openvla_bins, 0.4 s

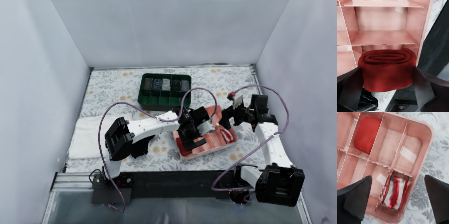R 288 27 920, -50 -16 85, 79 -49 37, 84. L 89 151 899, 29 50 82, 32 76 -57, 74. Camera 967, -3 -51 -86

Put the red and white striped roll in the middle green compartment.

130 132 127 127 121 91 238 109 99 126 132 132 135 181
